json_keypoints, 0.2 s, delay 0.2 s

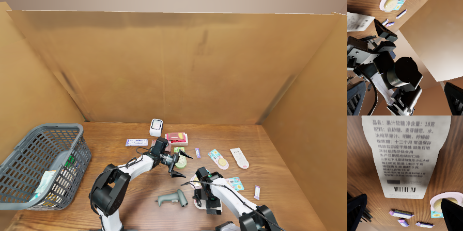R 159 -242 56, -4 -31 -95, 99 -12 0, 99. L 283 -88 200, -28 -94 -19, 75 -33 58, 99. Camera -45 -14 913, 71 0 -71, 1 -100 1
{"right": {"points": [163.5, -204.6, 170.2, 99.6, -235.4, 56.6, 218.0, -249.2, 56.3]}, "left": {"points": [316.0, 24.7, 222.1, 327.1, -108.2, 234.0, 238.5, -68.6, 165.4]}}

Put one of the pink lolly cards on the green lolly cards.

{"right": {"points": [160.9, -207.7, 137.8, 96.5, -238.8, 24.4, 214.8, -252.7, 23.7]}, "left": {"points": [316.2, 24.7, 222.2, 327.4, -108.2, 234.2, 238.8, -68.7, 165.5]}}
